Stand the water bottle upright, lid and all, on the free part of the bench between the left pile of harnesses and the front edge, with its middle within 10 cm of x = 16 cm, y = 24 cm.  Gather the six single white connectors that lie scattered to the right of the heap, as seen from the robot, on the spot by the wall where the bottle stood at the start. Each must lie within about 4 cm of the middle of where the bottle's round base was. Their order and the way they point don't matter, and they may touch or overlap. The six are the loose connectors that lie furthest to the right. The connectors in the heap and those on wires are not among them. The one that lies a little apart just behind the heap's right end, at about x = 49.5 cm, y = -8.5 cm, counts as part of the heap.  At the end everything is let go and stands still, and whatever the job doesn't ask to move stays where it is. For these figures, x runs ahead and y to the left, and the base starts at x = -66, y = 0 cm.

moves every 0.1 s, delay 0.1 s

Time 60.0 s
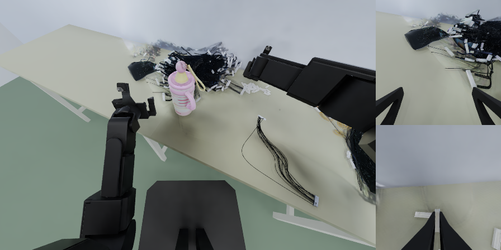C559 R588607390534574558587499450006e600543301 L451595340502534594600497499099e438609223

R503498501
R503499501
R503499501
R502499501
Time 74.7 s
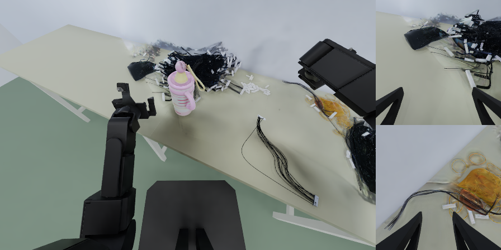C559 R642594358564574521530501405043e621543283 L451595340502534594600497499099e438609223

R515515489499505500500
R510511492499504501500
R507507496
R502508499
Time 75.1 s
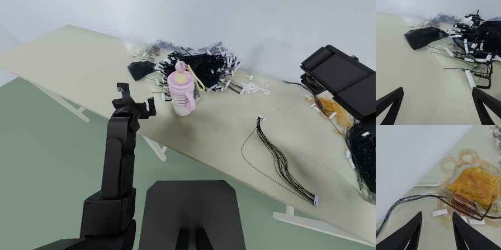C559 R646598355565574517524500403043e622546282 L451595340502534594600497499099e438609223

R500511498
R498511500
R497510502
R498510501
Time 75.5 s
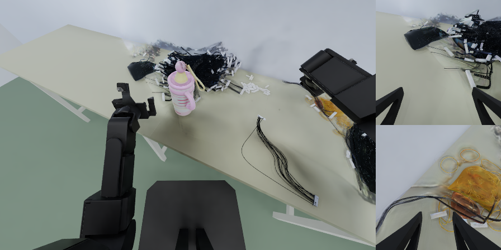C559 R647601354565574516524501403043e621548281 L451595340502534594600497499099e438609223

R499509500
R499506500
R498503500
R498502501
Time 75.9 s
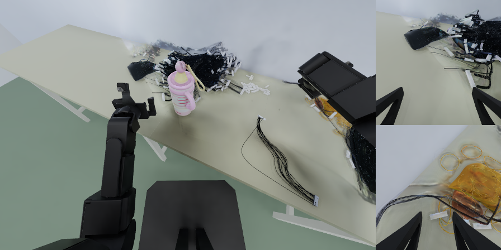C559 R647603354565574516523500403043e621549281 L451595340502534594600497499099e438609223

R498502501
R498502501
R498502501
R498502501
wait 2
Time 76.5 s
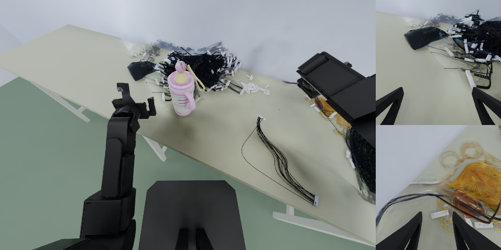C559 R647604355565574516523500403043e620550281 L451595340502534594600497499099e438609223

hold
hold
R500499500500492500480
R500498501500484500480
R505494496500481498490
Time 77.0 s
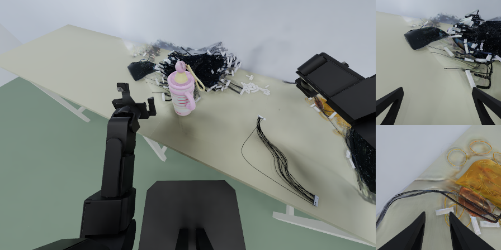C559 R644605357562575522531502405028e622549280 L451595340501534594600497500099e438609223

R510492493500482497500
R506494495499481498500
R503496495499481499500
R505495495499481498500
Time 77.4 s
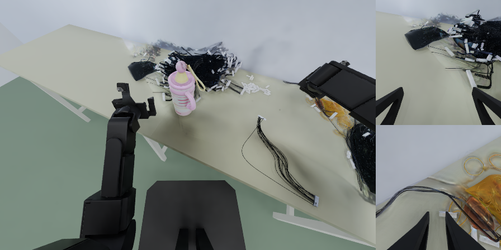C559 R645603357554575539556502417023e629544272 L451595340502534594600497499099e438609223

R507496493499482498500
R507496493499483498500
R505497493499482498500
R506497493499482498500
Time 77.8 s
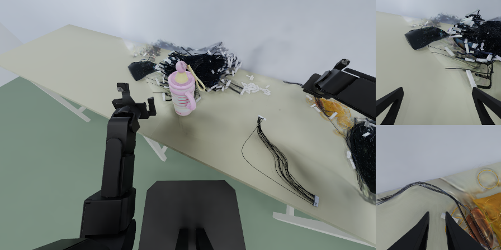C559 R644602358541574553577502436023e635539265 L451595340502534594600497499099e438609223

R508497492499483498500
R509497492499483498500
R509498492499483498500
R512499491498484498500
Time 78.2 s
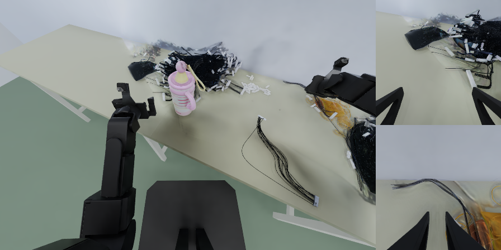C559 R642601359524573564593503462023e639535259 L451595340502534594600497499099e438609223

R515499491498485498500
R517498492499485498500
R517497493499485498500
R518496494499486498500
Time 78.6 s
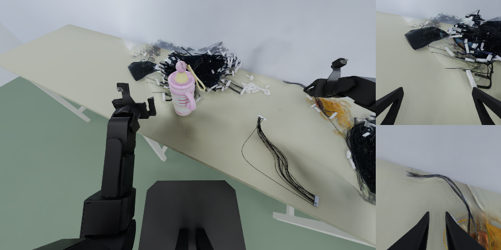C559 R641602358505574567600503490023e640532256 L451595340502534594600497499099e438609223

R518494496500486498500
R517492498501486498500
R518493498501487498500
R515498500500494498500
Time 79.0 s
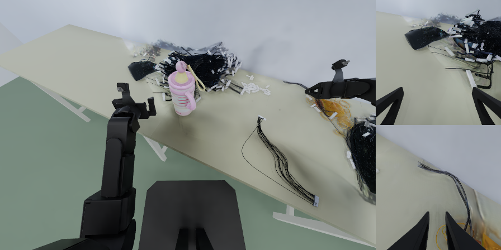C559 R642601356487574566598502517023e640531256 L451595340502534594600497499099e438609223

R512502502
R500506503
R498507502
R500506500
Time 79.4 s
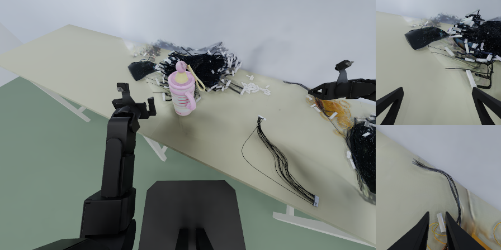C559 R645602356487574566598501519023e640531257 L451595340502534594600497499099e438609223

R501502499
R501501499
hold
hold
hold
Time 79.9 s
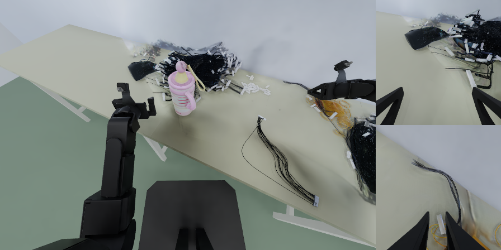C559 R645603357487574566598500519023e640531258 L451595340502534594600497499099e438609223

hold
hold
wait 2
R502501499494497498500
R504502499487493496500
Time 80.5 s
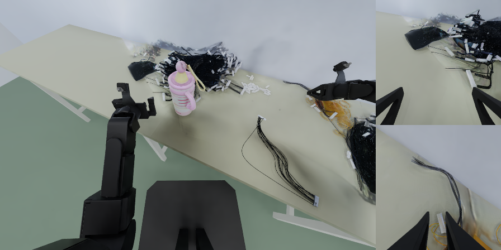C559 R645604355486576564598500521023e639531259 L451595340502534594600497499099e438609223

R506496506487493496500
R506494508487494496500
R506497505493498497484
R505497505500501499484
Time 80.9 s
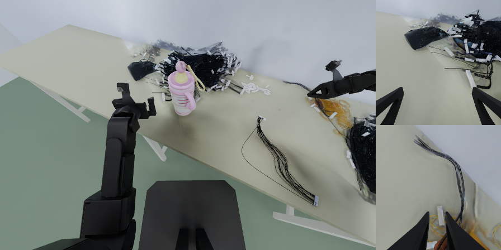C559 R646605355485588545595500532018e636531266 L451595340501534594600497499099e438609223

R503499500500500500493
R503498500
R501498501
R499498502
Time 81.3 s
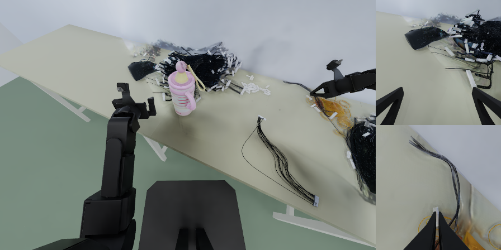C559 R647605355485588545595500531003e635530267 L451595340502534594600497499099e438609223

R498501502
R499504501
R499507501
R500510500
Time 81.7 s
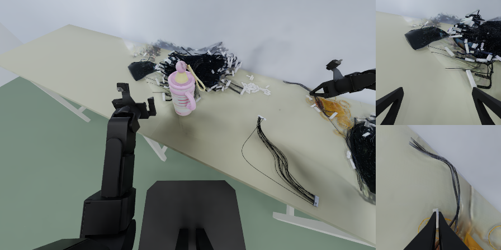C559 R647605356485588546595500531003e635531268 L451595340502534594600497499099e438609223

R500512499
R500511498
R500509497
R500508496
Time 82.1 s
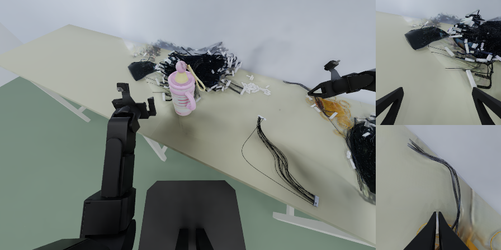C559 R647606357485587547595499531003e634531269 L451595340502534594600497499099e438609223

R494507497
R488507499
R482506500
R481505499
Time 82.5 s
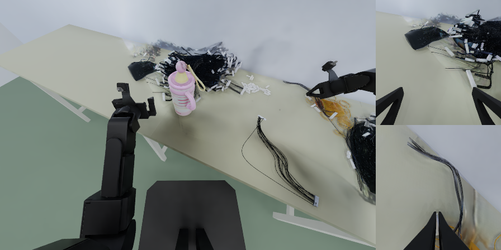C559 R645607357486588546595499530003e634532269 L451595340502534594600497499099e438609223

R482505499
R482505498
R483505498
R482505497
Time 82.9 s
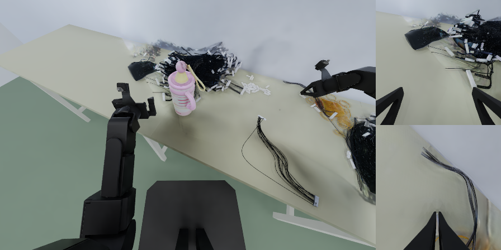C559 R639607359486587547595498531003e634532269 L451595340502534594600497499099e438609223

R488505496
R494505494
R501496494
R502487494
